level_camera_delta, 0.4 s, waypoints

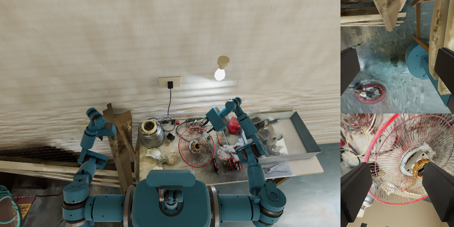R 234 1225 709, -48 87 -9, 46 16 -87, 51. L -421 1192 620, 2 100 1, 100 -2 -1, 72. Camera 1405, -1 83 56, 100 1 0

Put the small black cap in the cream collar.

R559586519503465487501 L499499502500500500500
